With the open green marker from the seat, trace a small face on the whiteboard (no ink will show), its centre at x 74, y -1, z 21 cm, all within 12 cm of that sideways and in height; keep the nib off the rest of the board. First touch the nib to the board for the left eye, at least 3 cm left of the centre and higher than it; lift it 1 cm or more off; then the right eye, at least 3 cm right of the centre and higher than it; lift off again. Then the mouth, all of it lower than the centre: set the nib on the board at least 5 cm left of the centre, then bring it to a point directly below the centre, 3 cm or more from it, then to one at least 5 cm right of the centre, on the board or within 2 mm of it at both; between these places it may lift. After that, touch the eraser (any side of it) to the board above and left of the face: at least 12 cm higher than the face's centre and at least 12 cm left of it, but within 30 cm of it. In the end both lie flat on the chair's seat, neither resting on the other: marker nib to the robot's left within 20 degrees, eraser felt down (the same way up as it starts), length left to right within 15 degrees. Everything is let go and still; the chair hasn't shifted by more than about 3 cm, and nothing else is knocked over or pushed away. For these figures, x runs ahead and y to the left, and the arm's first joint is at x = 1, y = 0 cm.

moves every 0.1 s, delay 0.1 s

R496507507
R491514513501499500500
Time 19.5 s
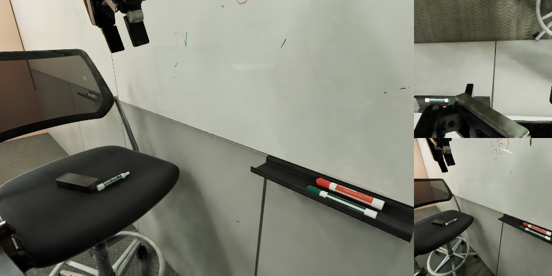C522 R470505340523597505438510578089e375419250

R485523522501498500500
R480531528502498500500
R478533530502498501500
R477534531502498501500
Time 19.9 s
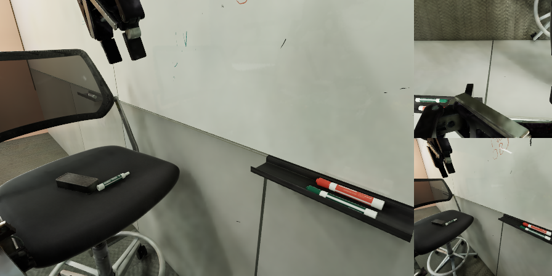C522 R466511345523597506435511576089e377418252

R478534531503498501500
R478534532503498501500
R483526524
R483526524502499501500
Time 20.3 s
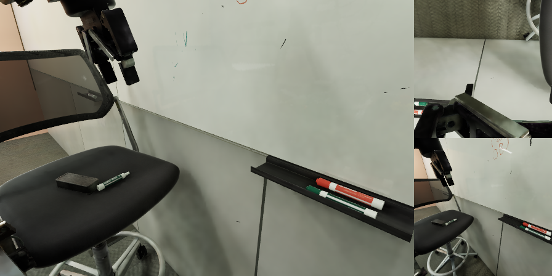C522 R460521354523597509433509573089e381416257

R482527526502499501500
R479531529502499501500
R483525523
R483527524502499501500
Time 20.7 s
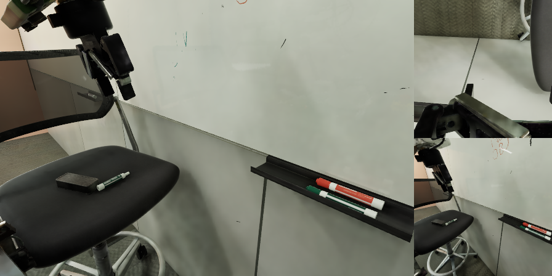C522 R455528362522597510431508572089e385414263

R483527525502499501500
R481530529502498501500
R484524523
R485526525501498500500
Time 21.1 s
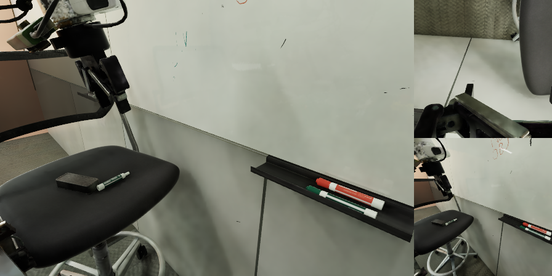C522 R449536368521597513429506570089e390413271

R485526528502498500500
R483529532
R488523526
R489525527501499500500
